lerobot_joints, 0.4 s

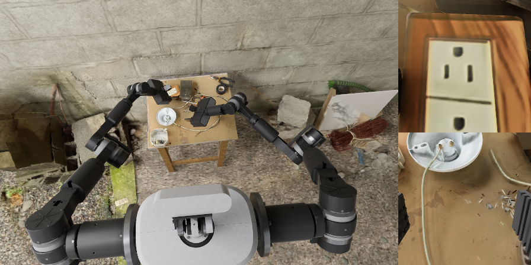R joints -50 79 43 -80 52 59 -24, 572 -2 118, 31 62 -72, 90 -44 0, 61. L joints -138 -100 131 -28 -59 40 59, 759 94 29, 33 -59 -73, -91 -42 -8, 69. Camera -30 -16 1351, 37 -2 -93, -8 -100 -1
{"right_j1.pos": -50.4, "right_j2.pos": 78.6, "right_j3.pos": 42.8, "right_j4.pos": -79.6, "right_j5.pos": 51.9, "right_j6.pos": 59.4, "right_j7.pos": -23.7, "right_grip.pos": 77, "left_j1.pos": -137.9, "left_j2.pos": -100.1, "left_j3.pos": 131.1, "left_j4.pos": -27.7, "left_j5.pos": -59.0, "left_j6.pos": 40.4, "left_j7.pos": 59.2, "left_grip.pos": 87}

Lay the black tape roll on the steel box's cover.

{"right_j1.pos": -53.9, "right_j2.pos": 72.8, "right_j3.pos": 48.6, "right_j4.pos": -85.6, "right_j5.pos": 37.6, "right_j6.pos": 58.2, "right_j7.pos": -2.9, "right_grip.pos": 88, "left_j1.pos": -138.1, "left_j2.pos": -99.7, "left_j3.pos": 133.0, "left_j4.pos": -27.5, "left_j5.pos": -61.1, "left_j6.pos": 39.7, "left_j7.pos": 59.2, "left_grip.pos": 68}
